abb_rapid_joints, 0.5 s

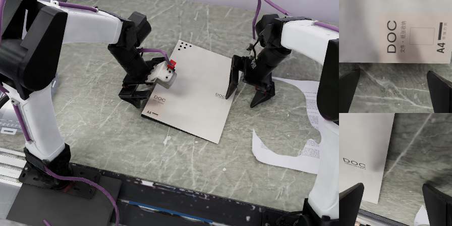R joints 19 128 94 -56 -17 17, 343 -120 24, -10 29 -95, 3 -96 -29, 80. L joints -17 107 65 -45 29 80, 295 160 25, -11 -48 -87, -99 15 4, 90. Camera -111 -5 712, 46 10 -88, 22 -97 0
T_ROB_R: MoveAbsJ [19.4,127.7,93.5,-56.0,-17.4,16.5], vmax, fine, tool0;
T_ROB_R: g_MoveTo 80.3;
T_ROB_L: MoveAbsJ [-17.0,107.2,64.6,-44.6,29.2,80.2], vmax, fine, tool0;
T_ROB_L: g_MoveTo 89.6;

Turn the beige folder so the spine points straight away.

T_ROB_R: MoveAbsJ [18.0,127.0,92.2,-52.0,-16.2,16.6], vmax, fine, tool0;
T_ROB_L: MoveAbsJ [-22.7,106.0,61.7,-34.5,29.4,66.6], vmax, fine, tool0;
T_ROB_L: g_MoveTo 89.9;
